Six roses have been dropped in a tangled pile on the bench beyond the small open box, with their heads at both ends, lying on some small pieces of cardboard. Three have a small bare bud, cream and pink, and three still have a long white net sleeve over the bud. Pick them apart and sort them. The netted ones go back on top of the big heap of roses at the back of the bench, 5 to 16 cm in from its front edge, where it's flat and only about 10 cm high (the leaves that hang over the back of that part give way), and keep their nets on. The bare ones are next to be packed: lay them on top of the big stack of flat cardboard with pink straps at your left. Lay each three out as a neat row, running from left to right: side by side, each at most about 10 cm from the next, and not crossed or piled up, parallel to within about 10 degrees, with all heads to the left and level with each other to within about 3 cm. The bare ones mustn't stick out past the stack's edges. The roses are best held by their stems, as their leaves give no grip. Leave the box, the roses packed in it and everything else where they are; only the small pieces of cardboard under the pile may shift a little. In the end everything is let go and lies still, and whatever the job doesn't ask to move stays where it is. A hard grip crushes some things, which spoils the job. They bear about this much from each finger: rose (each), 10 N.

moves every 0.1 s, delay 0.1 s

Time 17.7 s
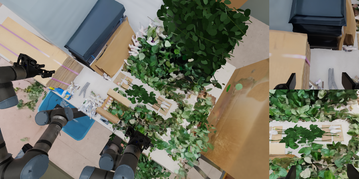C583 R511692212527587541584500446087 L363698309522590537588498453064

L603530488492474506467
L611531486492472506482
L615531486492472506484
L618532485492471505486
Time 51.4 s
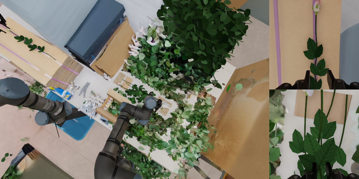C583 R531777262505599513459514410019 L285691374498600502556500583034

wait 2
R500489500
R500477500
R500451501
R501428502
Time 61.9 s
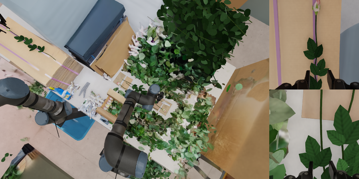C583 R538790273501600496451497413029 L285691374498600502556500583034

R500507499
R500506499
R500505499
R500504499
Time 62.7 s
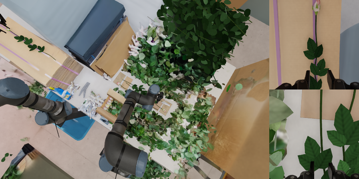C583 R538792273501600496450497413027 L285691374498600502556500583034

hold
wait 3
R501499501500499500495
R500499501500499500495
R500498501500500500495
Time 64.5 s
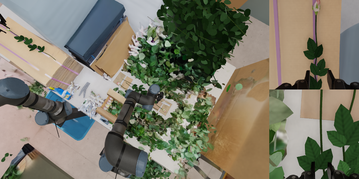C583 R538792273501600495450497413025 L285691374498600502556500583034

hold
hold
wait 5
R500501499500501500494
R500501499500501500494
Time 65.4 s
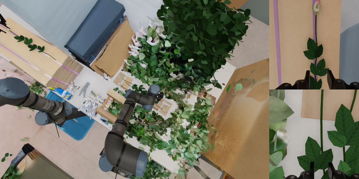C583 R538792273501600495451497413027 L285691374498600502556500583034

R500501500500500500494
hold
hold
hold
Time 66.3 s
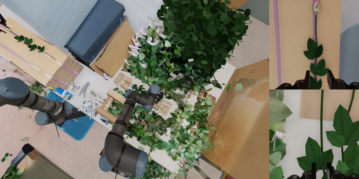C583 R538790272501600495451496413021 L285691374498600502556500583034

R501438501
R501422501
R501409501
R500408500
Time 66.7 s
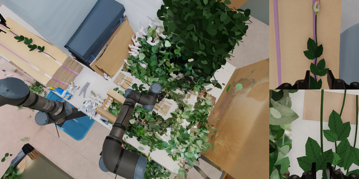C583 R538775273501600495451496413021 L285691374498600502556500583034

R500410500
R500425499
R500438500
R500458500
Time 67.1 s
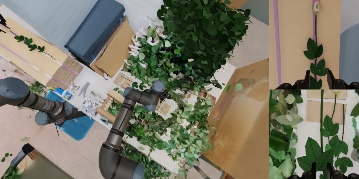C583 R538756273501600495451496413021 L285691374498600502556500583034

R500473500
R500484500
R500490500
R501493500
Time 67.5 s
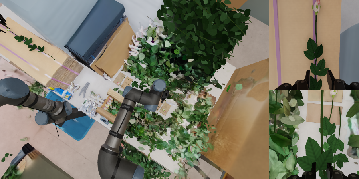C583 R538750273501600495451496413021 L285691374498600502556500583034

R501495500
R501497500
hold
hold
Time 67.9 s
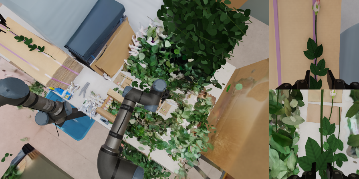C583 R538748273501600495451497413021 L285691374498600502556500583034

hold
hold
hold
hold
hold
hold
R499502500
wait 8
R500496501500495500500
R500493502500489500500
R499486504500476500500
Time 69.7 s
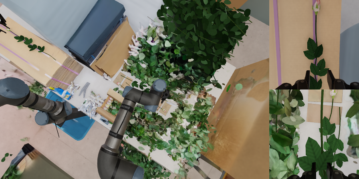C583 R538749273501600495452496412021 L285691374498600502556500583034

R498479507500464500500
R498476509500454500500
R499475512500447500500
R500477514500443500500
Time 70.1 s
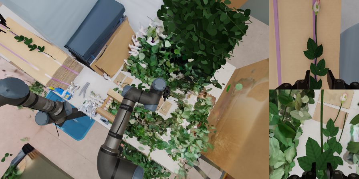C583 R537745274502600495482496402021 L285691374498600502556500583034

R500481516499441500500
R501485517499440500500
R502489518499439499500
R503492519499439499500
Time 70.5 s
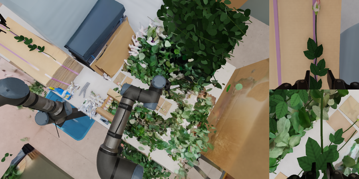C583 R537741278504600497531495405021 L285691374498600502556500583034

R503493521500439499500
R504495522500439499500
R505496524500439500500
R506498525500439500500
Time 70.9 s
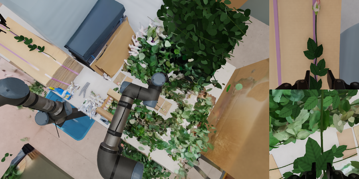C583 R538739282506600498569495428021 L285691374498600502556500583034

R507499526500439499500
R508501528500439499500
R509502529500440499500
R509504530500440499500
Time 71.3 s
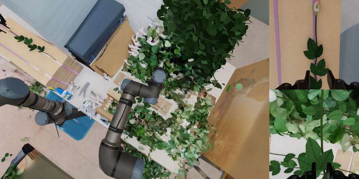C583 R539740289506600501597494477021 L285691374498600502556500583034

R510505531500440499500
R510509531500439499500
R511512531500439499500
R511517531500439499500
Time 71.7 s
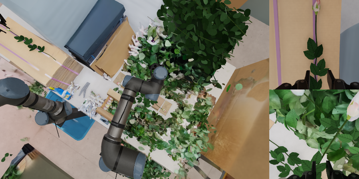C583 R541742297505600504596494527021 L285691374498600502556500583034

R511521531501439499500
R500500500500500500500
R500500500500500500500
R498495494500512500500
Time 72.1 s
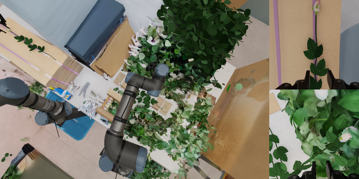C583 R543745302504600506580493560021 L285691374498600502556500583034

R498494493500512500500
R499495495500508500500
R499496497500504500500
R500497498
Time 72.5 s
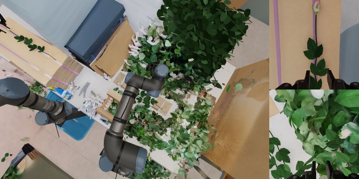C583 R542744301504600505586494551021 L285691374498600502556500583034

R500497499
R500497499
R500498500
hold
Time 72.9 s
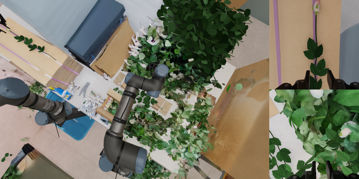C583 R542744300504600505586494551021 L285691374498600502556500583034

hold
hold
hold
R502501497499504503512
R503502493497508507512
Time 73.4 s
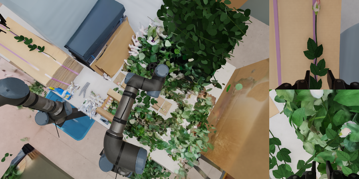C583 R542744300504600505586494551021 L285691374498600502556500583034

R506505484494518515512
R509509476492526523512
R511510469492533530507
R512511465492538535500
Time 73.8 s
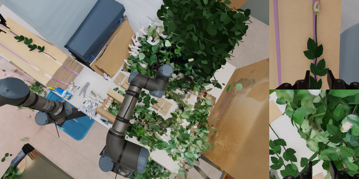C583 R544744296491600501593508537033 L285691374498600502556500583034

R513511462495541538500
R514511462497543540500
R514510463501542540500
R515509464504542539500
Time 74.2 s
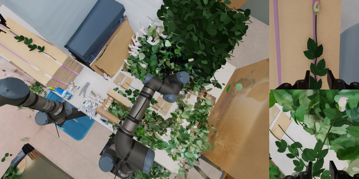C583 R546746288465594504593535508033 L285691374498600502556500583034

R513509469506535533500
R511508475506530527500
R508504483505520518500
R505502489503513511500
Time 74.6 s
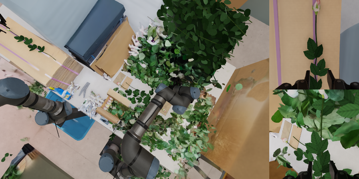C583 R550749280443579523577561482033 L285691374498600502556500583034

R503501493502507506500
R502501496501504503500
R501501498
hold
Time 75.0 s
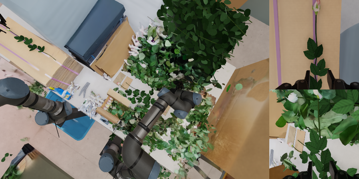C583 R550749279440575528573565479033 L285691374498600502556500583034

hold
hold
hold
hold
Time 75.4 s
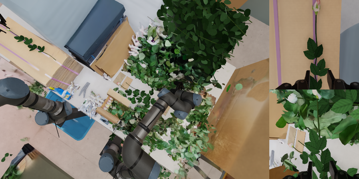C583 R550749279440575529572566478033 L285691374498600502556500583034

hold
R497505503500498501500
R494511506501497502500
R488522511502496503500
R483532516503495504500
R479536517502495503500
R477537516502496503500
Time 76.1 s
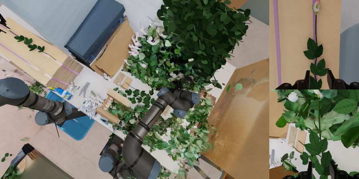C583 R548754281438573528571568482033 L285691374498600502556500583034

R477534514501497502500
R478530512
R481525510
R484521508
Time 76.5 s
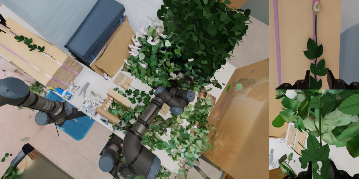C583 R543760284436572527571569484033 L285691374498600502556500583034

R486517506
R487514505
R490511504
R493508503
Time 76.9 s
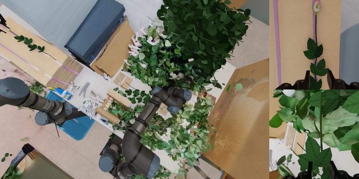C583 R539765286436572527571569484033 L285691374498600502556500583034

R496506502500500500488
R498504501500500500488
R498503501500500500488
R499503501
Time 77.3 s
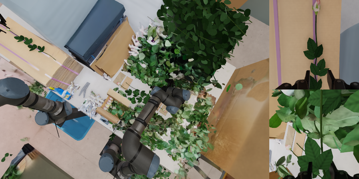C583 R539766286436572527571569484028 L285691374498600502556500583034

R499502501500500500493
hold
hold
hold
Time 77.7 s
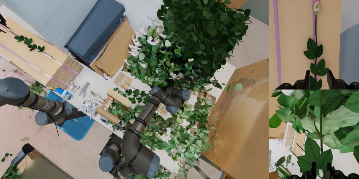C583 R538766286436572527571569484021 L285691374498600502556500583034

R500495500
R500489499
R500482499499500499500
R500475499498500497500
R501462497495501491500
R501454496492501486500
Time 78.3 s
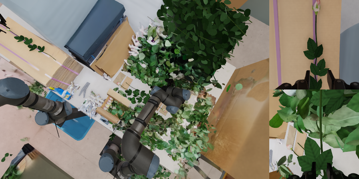C583 R538762286437573526571568483021 L285691374498600502556500583034

R501446494490502481500
R501440493488502477500
R501445493489501479500
R502451494490501481500
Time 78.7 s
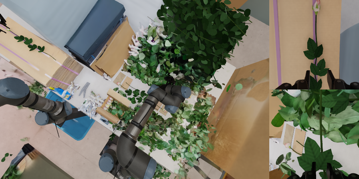C583 R538751285449584520581554477021 L285691374498600502556500583034

R502464495494501486500
R502476497496500491500
R501485498498500495500
R501491499
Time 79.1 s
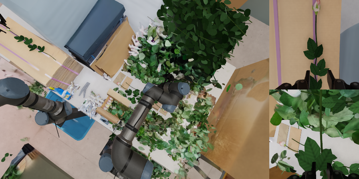C583 R538744284458589515586545474021 L285691374498600502556500583034

R501493499
R501495499
R501496499
R501497500
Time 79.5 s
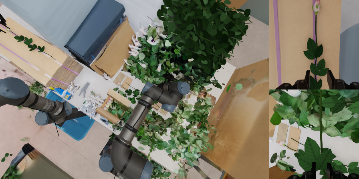C583 R538742284459590515586543473021 L285691374498600502556500583034

hold
hold
hold
hold
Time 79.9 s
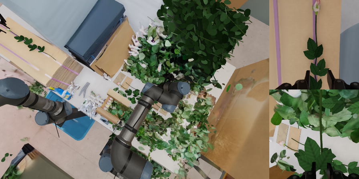C583 R538741284460590515586543474021 L285691374498600502556500583034

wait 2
R500501501500498499500
R500501501500496497500
R500500503499490494500
R500500505498485491500
R500499508498479488500
R500499510497474485500
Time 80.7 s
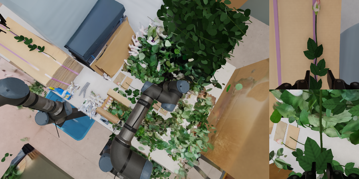C583 R539741285464592511591538481021 L285691374498600502556500583034

R501499513498471484500
R501499514499468482500
R503500517500467482500
R504501518502466482500
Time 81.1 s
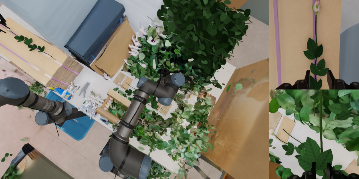C583 R539741288475597502597525504021 L285691374498600502556500583034

R505503521503466483500
R506505523504465483500
R507507526505464485500
R508510527505464486500
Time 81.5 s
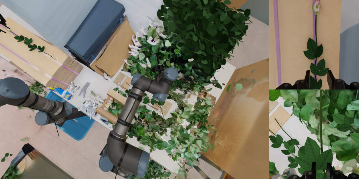C583 R540741293489599500594510533021 L285691374498600502556500583034

R509514528505463489500
R509517529505463491500
R509521529504463493500
R510524530504464495500
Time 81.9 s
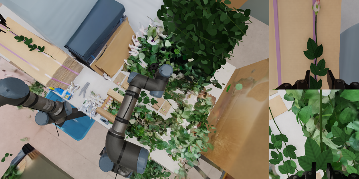C583 R542744299498600503580500560021 L285691374498600502556500583034

R509530528503469496500
R509535525503473497500
R507542520502481498500
R506548515501488499500
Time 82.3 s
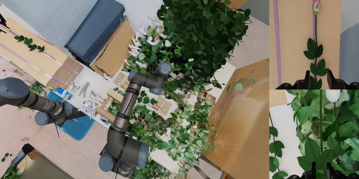C583 R545750305500600505564496577021 L285691374498600502556500583034

R504546510500493500500
R503544506500497500500
R501536503
R501529501
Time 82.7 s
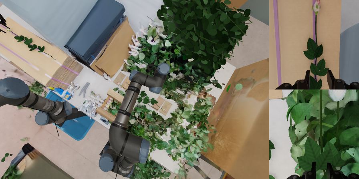C583 R546760308500600506557495582021 L285691374498600502556500583034

R500521500
R500514500
R500510500499500500509
R500507499499500500509
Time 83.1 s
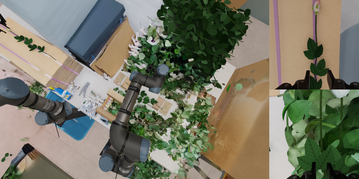C583 R546766309500600506557495582021 L285691374498600502556500583034

R500505499499500500509
R500503499500500500509
R500503499500500500505
R500502499
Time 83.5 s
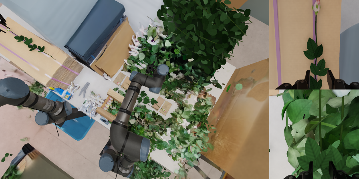C583 R546766308500600506557495582030 L285691374498600502556500583034

hold
hold
hold
hold
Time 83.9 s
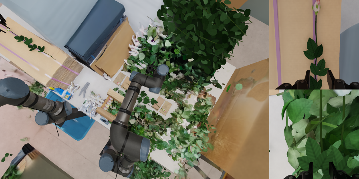C583 R546767308500600506557495582030 L285691374498600502556500583034

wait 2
R500489500 L509501493500503500500
R500478499 L517503486500507500500
R500454494 L537506470500514501500
R501432490 L555507456501521501500
R503429466 L571510444501527502500
R506432443 L581511435502532502500
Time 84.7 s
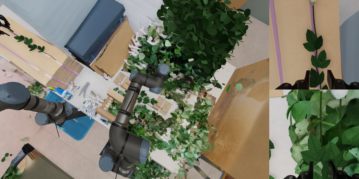C583 R546756306500600506557495582030 L294693367498600502566500575034

R509444421 L587513430502534502500
R510457405 L590514427502536502500
R511465396 L591514426502536502500
R512470391 L592515426502537501500
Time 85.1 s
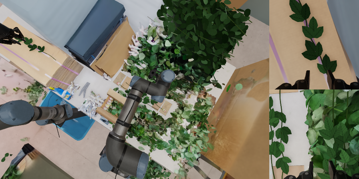C583 R548744290500600506557495582030 L313695352497600504582500557034

R512473389 L592515426502537501500
R512474388 L593515427503537501500
R512475388 L595515429503537501500
R512475388 L596516431503537500500
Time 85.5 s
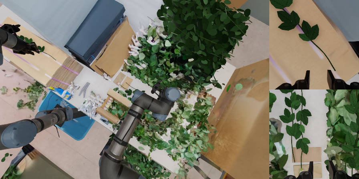C583 R552737260500600506557495582030 L338699333498600507597500525034

R512475388 L598517434503537500500
R511475388 L600517437503537500500
R511475388 L602518440503537500500
R511475388 L604519443502537500500
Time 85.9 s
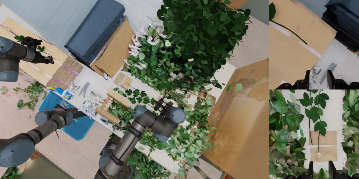C583 R555730233500600506557495582030 L362703317500599510600500495034

R511476388 L606519447502537499500
R511476388 L607520450502537499500
R511476391 L609521454502537499500
R510477394 L610522457502537499500
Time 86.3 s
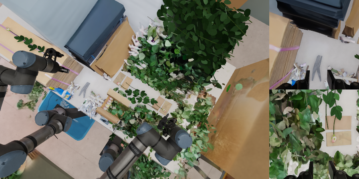C583 R559725206500600506557495582030 L388707305504599511593500465034

R508480410 L611522459502536499500
R507484426 L612522460502536498500
R504489450 L613521461502536498500
R502493469 L613521461502537498500
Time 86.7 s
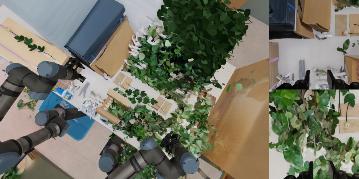C583 R561720185500600506557495582030 L414713296509599511579500438034

R501496484 L613521461502537498500
R500498492 L613522461502537498500
R500499497 L613522460502537497500
L613522460502536497500
